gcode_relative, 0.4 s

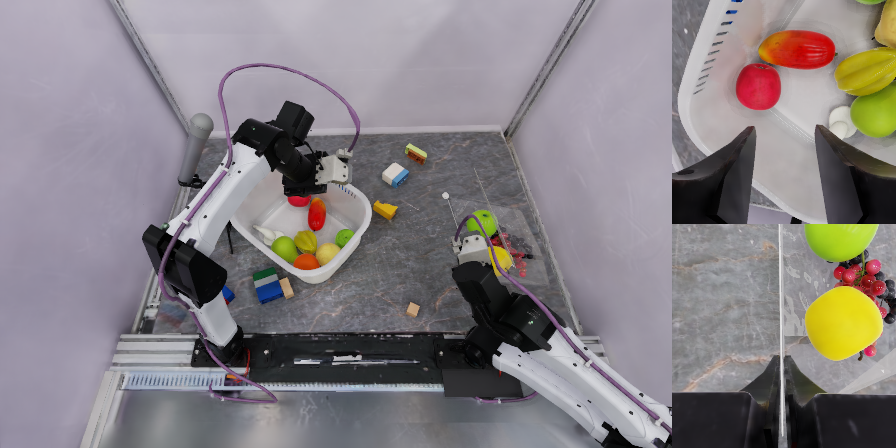R 172 -290 122, 82 -15 -55, 9 -92 38, 2. L 357 112 224, 25 -36 -90, -96 5 -29, 41. Camera -112 15 853, 50 3 -87, 1 -100 -3

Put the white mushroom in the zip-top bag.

T1 G91 G1 X0.0 Y0.0 Z0.0 A0.1 B0.0 C-0.1 S0.0
T2 G91 G1 X2.4 Y41.9 Z-19.2 A9.2 B2.5 C0.0 S40.9
